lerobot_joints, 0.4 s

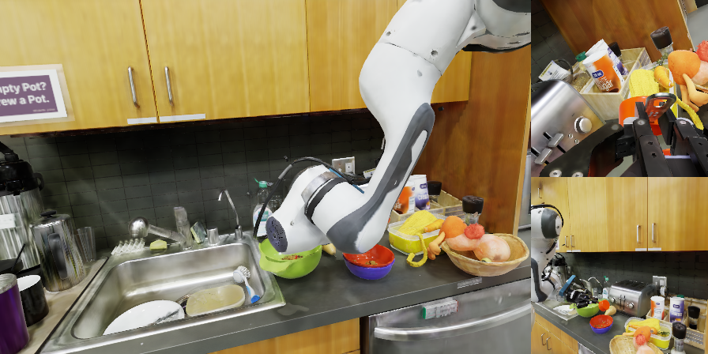R joints 23 28 15 -121 -72 80 1, 497 60 192, 26 -96 -14, -87 -16 -47, 17. Camera -19 577 450, 90 -38 -20, -40 -91 -8
{"j1.pos": 22.7, "j2.pos": 28.4, "j3.pos": 15.3, "j4.pos": -120.8, "j5.pos": -71.6, "j6.pos": 79.5, "j7.pos": 0.7, "grip.pos": 19}

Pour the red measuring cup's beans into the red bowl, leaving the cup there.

{"j1.pos": 22.9, "j2.pos": 27.6, "j3.pos": 14.8, "j4.pos": -120.5, "j5.pos": -70.5, "j6.pos": 80.2, "j7.pos": 3.3, "grip.pos": 0}
